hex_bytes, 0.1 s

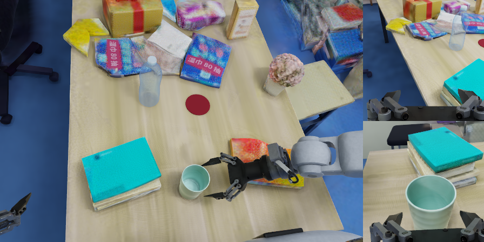R 177 787 272, -82 57 -4, -5 0 100, 90. L -264 615 176, 22 59 78, 97 -5 -23, 90. Camera 872, 12 85 50, 99 -14 0

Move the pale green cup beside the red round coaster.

7FF7FE842800800800000800800800800800800000
